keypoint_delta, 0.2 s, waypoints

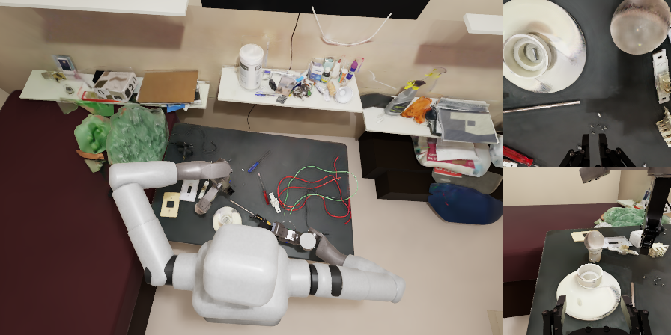R 12 1138 168, -94 21 28, 29 0 96, 70. L -99 1144 325, 0 100 0, -80 0 60, 11. Camera 1238, 2 93 36, 100 -2 0

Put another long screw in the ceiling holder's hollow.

R500500500499500495501500504 L502501529504500499495500502
